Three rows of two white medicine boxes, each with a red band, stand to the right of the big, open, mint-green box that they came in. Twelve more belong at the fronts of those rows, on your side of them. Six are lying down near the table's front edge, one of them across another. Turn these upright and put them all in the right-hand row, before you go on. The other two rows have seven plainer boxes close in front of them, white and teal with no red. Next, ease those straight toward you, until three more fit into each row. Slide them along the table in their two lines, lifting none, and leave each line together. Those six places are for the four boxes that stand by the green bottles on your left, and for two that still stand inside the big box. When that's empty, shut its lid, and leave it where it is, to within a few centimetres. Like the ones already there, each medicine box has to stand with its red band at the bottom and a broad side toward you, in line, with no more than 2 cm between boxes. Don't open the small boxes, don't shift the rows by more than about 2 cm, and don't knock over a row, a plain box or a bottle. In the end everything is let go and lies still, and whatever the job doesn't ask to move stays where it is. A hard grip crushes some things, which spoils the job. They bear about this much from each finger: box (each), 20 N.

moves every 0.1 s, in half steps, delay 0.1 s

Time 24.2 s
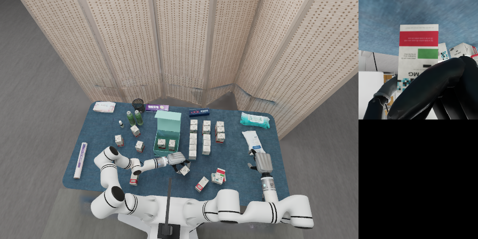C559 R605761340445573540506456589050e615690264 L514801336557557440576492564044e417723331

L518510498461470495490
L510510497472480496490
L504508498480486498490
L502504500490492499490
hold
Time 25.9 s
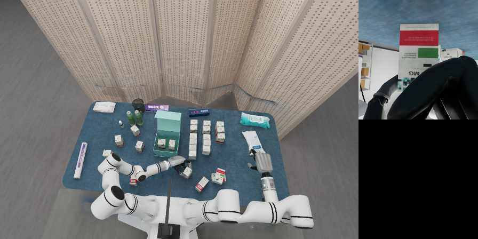C559 R605761340445573540506456589050e615690264 L517807335569541440565503576052e419732326

L500500500500500500505
L498500500
hold
hold
hold
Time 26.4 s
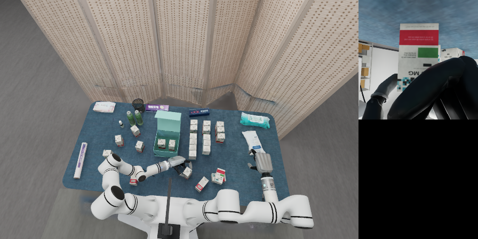C559 R605761340445573540506456589050e615690264 L517807335569540440565503576058e418732326

hold
L500492500
L500484500
L500462502
L500444502
L488452503511514507500
L474470502519530512500
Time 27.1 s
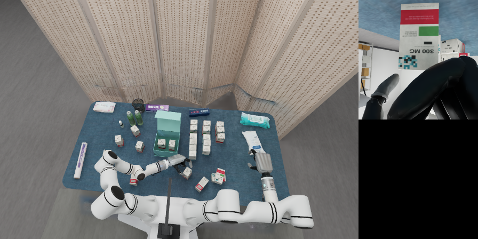C559 R605761340445573540506456589050e615690264 L517799335567542439566502575058e415727328

L430490504528538518500
L396502501530542519500
L376512503528536518500
L374514505525532514500
L370518504521528512500
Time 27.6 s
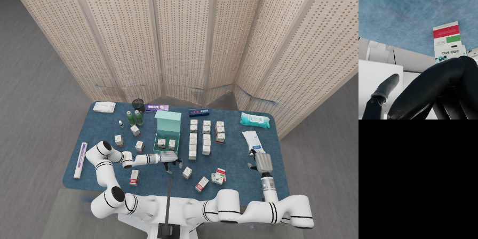C559 R605761340445573540506456589050e615690264 L495797335540563434586499551058e411710333

L372518503519526512500
L372518501517526513500
L374518501519526510500
L374518501519526510500
L374520501519526512500
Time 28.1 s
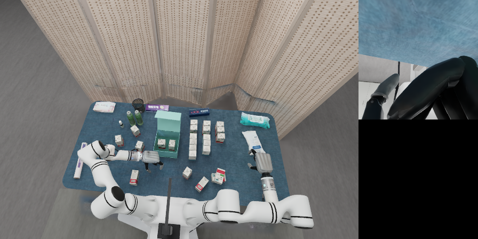C559 R605761340445573540506456589051e615690264 L463802336518578439596501529058e406705331

L374518503523532514500
L376518501525536516500
L411512498524534516500
L442510497519532514500
L474502500515524509500
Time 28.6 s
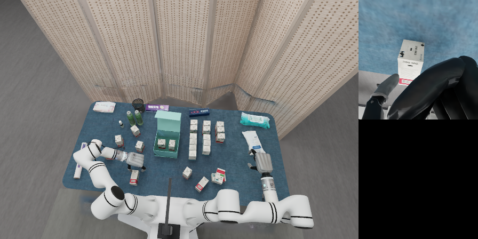C559 R605761340445573540506456589051e615690264 L434807336489590458599511499058e402706329

L488500501511516507500
L498500500504506504500
hold
hold
hold
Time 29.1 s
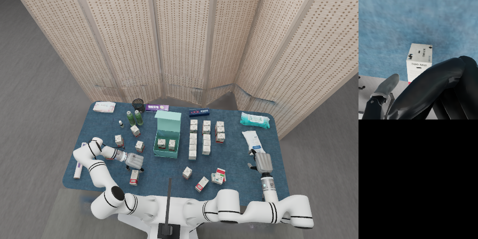C559 R605761340445573540506456589051e615690264 L433807336484591463599514493058e403705330

L498518502
L498536500
L502540496
L506538495
L506530497
L506522495
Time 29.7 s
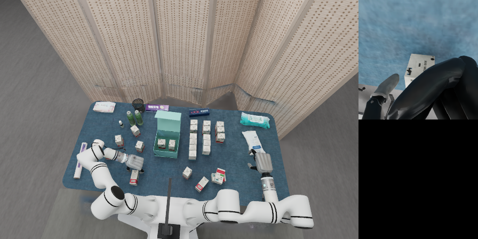C559 R605761340445573540506456589051e615690264 L432816336483591463599515493058e404712329

L504512498500500500491
L504506500500500500491
L502502500500500500483
L502502500500500500483
L502500500500500498483
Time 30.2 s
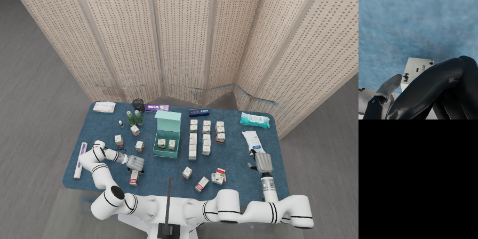C559 R605761340445573540506456589051e615690264 L432817336483591463599515493040e404715328

L502500500500500498483
L502500500500500500485
L502500500500500500491
L500500500500500500491
L500500502500500500491
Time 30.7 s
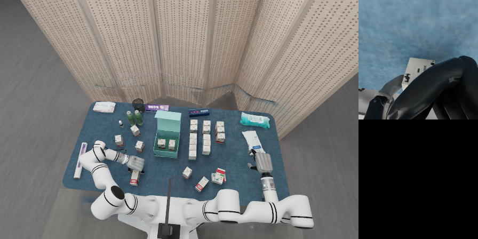C559 R605761340445573540506456589051e615690264 L432817336483591463599515493038e404715328

hold
hold
hold
L500482498
L500464498
L502456504518500494490
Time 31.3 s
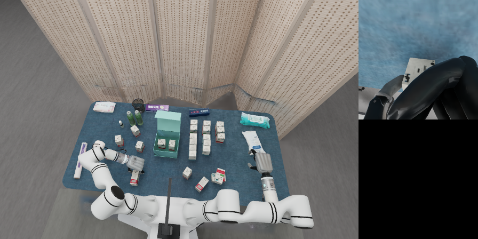C559 R605761340445573540506456589051e615690264 L433814335484591462599514492038e402711327

L507458505535502489490
L522458500543500486490
L532460503549500484490
L549464504549500484490
L555470509549500484490
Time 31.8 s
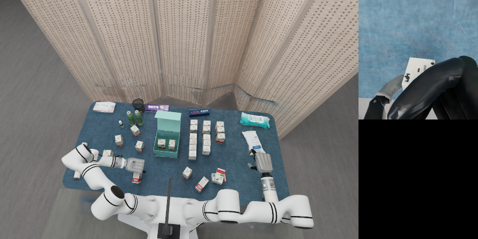C559 R605761340445573540506456589051e615690264 L440804337496600504600504492038e393700322

L566476514549500484490
L568482520551500485490
L574486522549500486490
L578490521549500486490
L580494519551500487490
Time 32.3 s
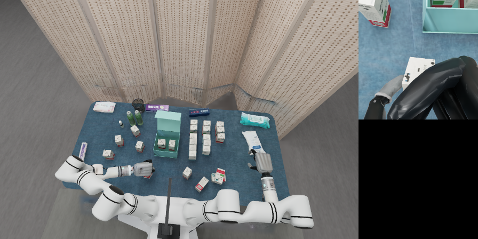C559 R605761340445573540506456589051e615690264 L458799342509585551599496489038e387710311

L582498515551502487490
L581504505551502489490
L580506495551502491490
L563510486543504492490
L547514484538504495490
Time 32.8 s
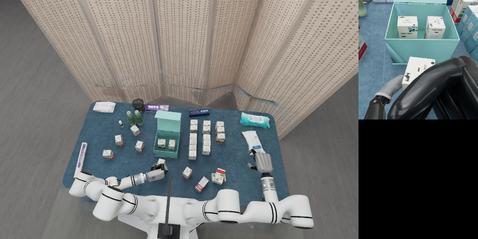C559 R605761340445573540506456589051e615690264 L477800343517552584599495484038e392732301

L523514490528504498490
L513512493518504498490
L504506498510502499490
L504500496
hold
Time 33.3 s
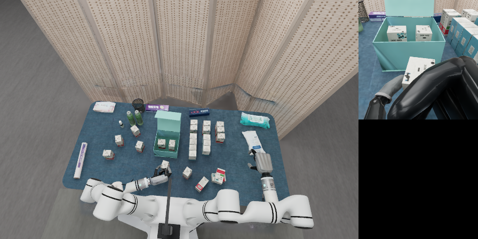C559 R605761340445573540506456589051e615690264 L480802342519539590598497481038e398741297

hold
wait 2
L498510502502500502490
L494520505504502502490
L496520502
L502514500
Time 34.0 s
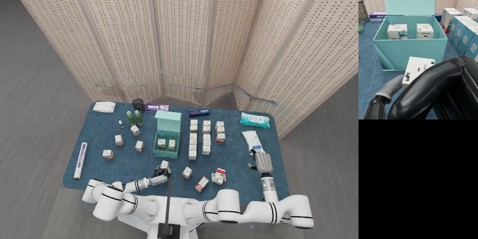C559 R605761340445573540506456589051e615690264 L479805342519538591598498480038e400743297

L504508500502500498526
L502506500500500500526
L502502500500500500512
L500502500500500500505
hold
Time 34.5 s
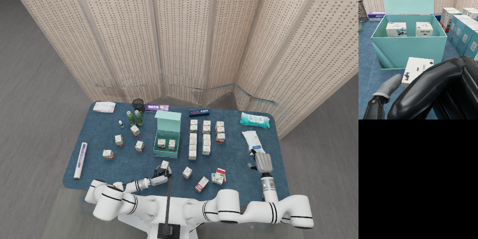C559 R605761340445573540506456589051e615690264 L480806342519537591598497480049e402745296

hold
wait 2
R492502501498490496500 L500494500
R486504501495478490500 L500484500
R444516503495464484500 L498462502
R404528503492454483500 L496446504
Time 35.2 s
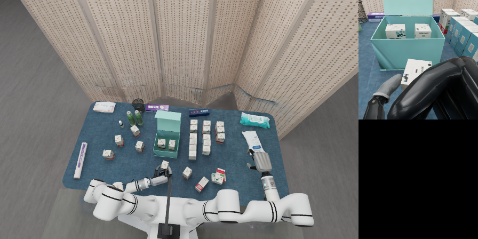C559 R601762340445577531491458590051e615689267 L481802342520537591598497480049e400743296

R376534501493458487505 L488452505489492487500
R372534503495466488505 L482466506476484474500
R368534502493472495505 L466462507471478466500
R368534502495474494500 L453450508468476461500
R368534502495476494500 L431448514466476461500
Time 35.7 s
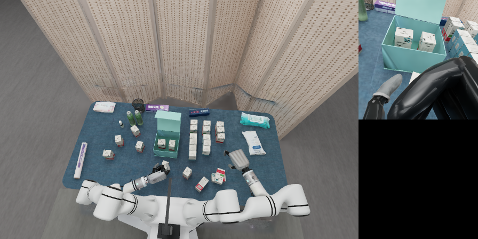C559 R569771341448585510460465585053e614693275 L475791343519551584596471496049e393737293

R368534502495476494500 L419448517466476461500
R368532504494476497505 L408454522469474463500
R368532502494478497505 L402460523468474461500
R368532502495478494500 L394466525466474461500
R365532500496478496500 L392470528467476463500
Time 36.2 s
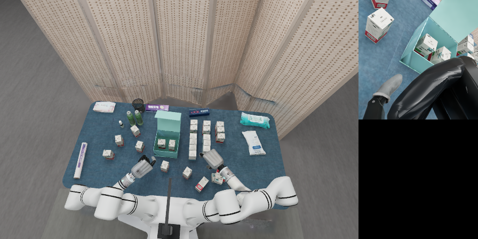C559 R537781341454589498441472575055e611705286 L452780347525568568576442530049e385730287

R368532502494478497500 L392476528469476463500
R366532502493476495500 L392480528469474463500
R368530502493474495500 L398486527469474465500
R367532500493472495500 L404486529469474465500
R370534502495468490500 L416486526469474463500
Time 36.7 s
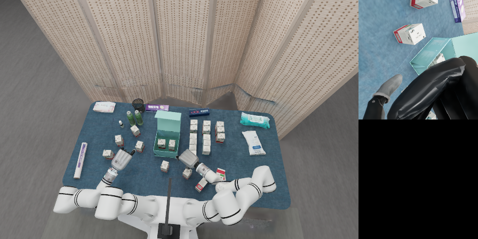C559 R504790342462591484424479562055e598718303 L427776354539576552543435562049e380720284

R368534502495464488500 L424488521467474463500
R396526503493462487500 L437490516465476463500
R422518501495462486500 L447490515465476463500
R460510506497470488500 L465492511471478468500
R484504501499478492500 L478494506476482474500
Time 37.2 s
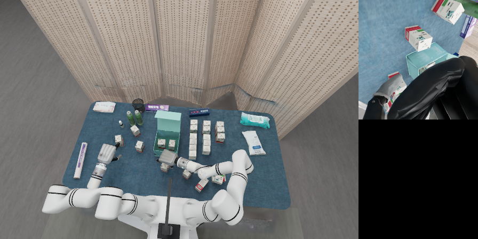C559 R481796342478593469407490536055e581718320 L413773358556573539507449586049e376709283

R498502504501490494500 L490498501480488480500
R500500504 L492498503487490487500
L496500502493496495500
hold
hold
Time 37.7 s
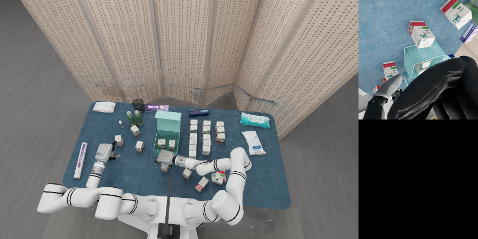C559 R480796342482593469406493532055e579717321 L412773358562570536496458591049e375704283

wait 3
R500516500
R500534502
R500544502
R500540504502498500500
R500530502
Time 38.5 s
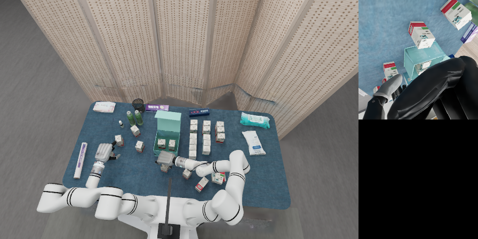C559 R480803343482593469406492532055e578722320 L412773358561570536496458591049e375704283

R502526502
R500516500500500500491
R502508502500500500491
R500502502500500500483
R500502502500500500483
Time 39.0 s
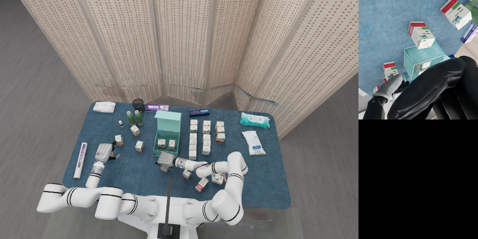C559 R480806343482593469405492531045e577724319 L412773358561570536496458591049e375704283

R500502502500500500483
R500502500500500500483
R500500500500500500486
R500500500500500500491
R500482500500500500491
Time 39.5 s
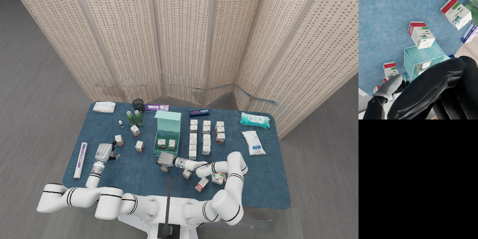C559 R480806343482593469405492531037e577723319 L412773358561570536496458591049e375704283

R500464500500500500491
R506436503502506504490
R515420507504512504490
R545410514509528511490
R576408523515540515490
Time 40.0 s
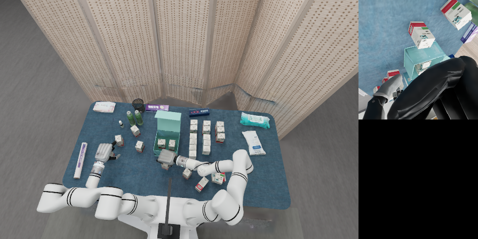C559 R483793344480595476407489535037e583717318 L412773358561570536496458591050e375704283

R607428529513542513490
R615442532509540513490
R626458535509538511490
R626464535507536509490
R630474537507534507490
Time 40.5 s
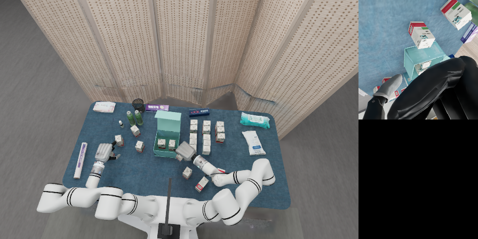C559 R513776353463593496429474565037e602710302 L412773358561570536496458591050e375704283

R628478539505534508490
R632484542504534504490
R633486546504536504490
R631496549502538504490
R629502549500542504490
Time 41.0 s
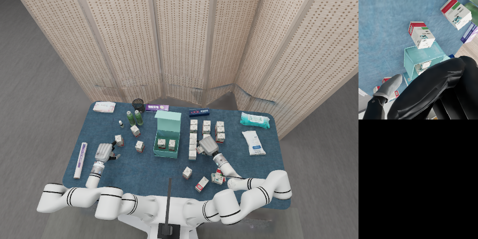C559 R545773363458590511454469583037e610705290 L412773358561570536496458591050e375704283

R623518553498546504490
R619528556496550504490
R597560552492556503490
R578586547492560503490
R537596529495540507490
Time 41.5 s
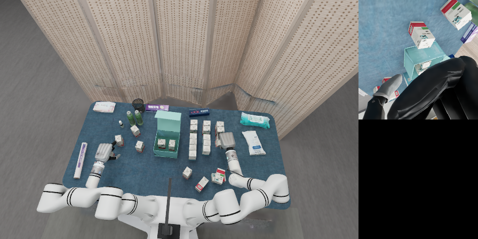C559 R573785377466591525497473596037e609712288 L412773358561570536496458591050e375704283

R518590519498522502490
R507570507498508500490
R500550502
R502522502
R500506502
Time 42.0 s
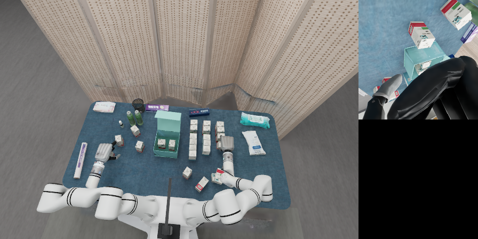C559 R576801378467591526507474596037e601727291 L412773358561570536496458591050e375704283

hold
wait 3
R499510508
R499520516500502502490
R497522512
R497518506
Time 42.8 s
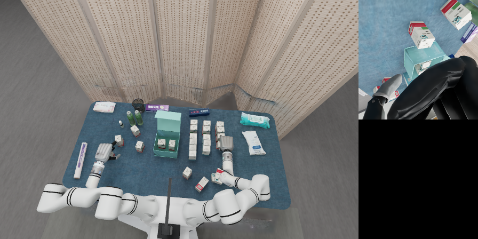C559 R576804381466590527507474596037e599728292 L412773358561570536496458591050e375704283

R498512502498500500527
R498508500498500500527
R500504500500500500512
hold
hold
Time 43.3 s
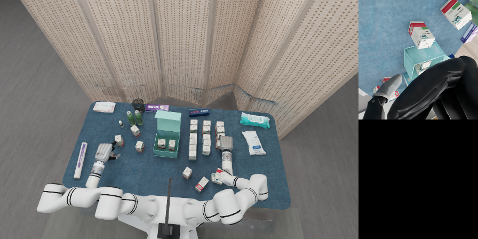C559 R576806381466590527508474596049e598730293 L412773358561570536496458591050e375704283

hold
hold
R500492498
R500484500
R502462500
R502442500
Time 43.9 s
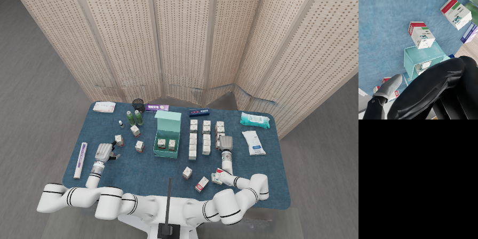C559 R575802381467591526507475597049e600727293 L412773358561570536496458591050e375704283

R491458493498482502500
R478486482494462503500
R451504450490452497506
R425502428490450497506
R404500416490454501506
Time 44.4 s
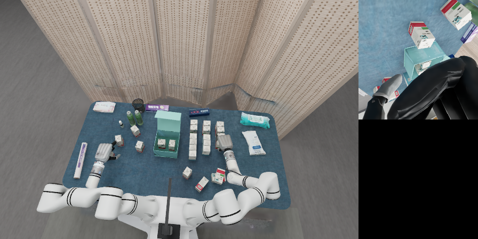C559 R565797373459590510478479595052e606716292 L412773358561570536496458591050e375704283

R404500414492458499505
R400500415492462501505
R400500416492466501505
R398498417492464503500
R398498417492464503500
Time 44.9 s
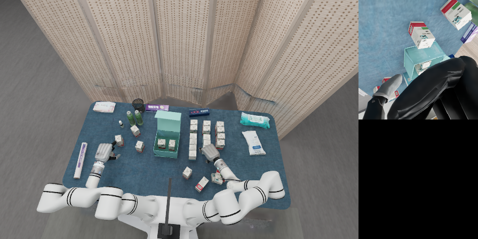C559 R540797352458590490448485584056e607712293 L412773358561570536496458591050e375704283

R400498416492458501500
R398496417490452503500
R428498440492454503500
R456500462494458501500
R487502487498470496500
